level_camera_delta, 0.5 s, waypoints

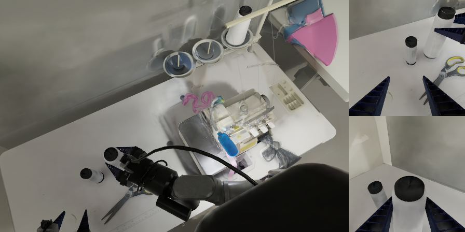R -207 774 182, -88 20 43, 44 -1 90, 55. L -304 773 6, -5 54 84, 100 0 6, 65. Camera 924, 0 92 39, 100 0 0

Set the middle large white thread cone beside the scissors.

R501507500499500500527 L500500500500500500501
